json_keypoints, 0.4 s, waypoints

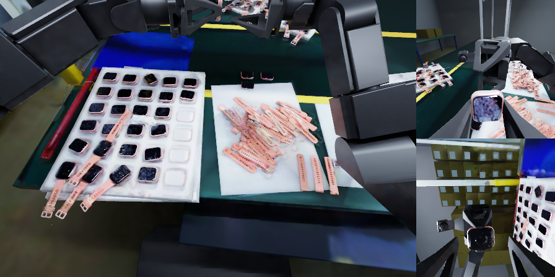R 650 -37 278, 16 98 -7, 0 -7 -100, 62. L 632 13 281, 18 -98 -5, -98 -18 -2, 36. Base. Camera 219 26 464, 51 0 -86, 0 -100 0
{"right": {"points": [630.4, -155.3, 285.8, 649.4, -34.4, 318.5, 649.8, -40.0, 237.0]}, "left": {"points": [610.1, 130.8, 287.6, 604.2, 8.0, 280.5, 659.1, 18.0, 281.6]}, "base": [0.0, 0.0, 0.000]}

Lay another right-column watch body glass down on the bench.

{"right": {"points": [629.7, -152.7, 286.1, 647.2, -33.6, 326.3, 648.0, -34.6, 243.6]}, "left": {"points": [610.3, 130.2, 284.6, 611.9, 8.1, 284.0, 655.9, 16.9, 284.3]}}
